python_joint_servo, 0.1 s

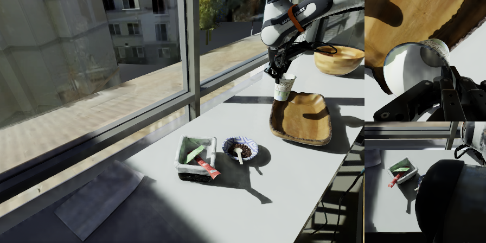R joints -28 27 -10 -95 -11 121 3, 505 -442 217, -16 -18 -97, 55 80 -24, 7. Camera 320 559 641, 50 -66 -56, -82 -57 -5
arm.servo_j([-0.489, 0.468, -0.178, -1.663, -0.192, 2.118, 0.052])
arm.gripper.move(0.007)

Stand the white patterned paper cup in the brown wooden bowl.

arm.servo_j([-0.608, 0.516, -0.204, -1.655, -0.126, 2.194, -0.036])
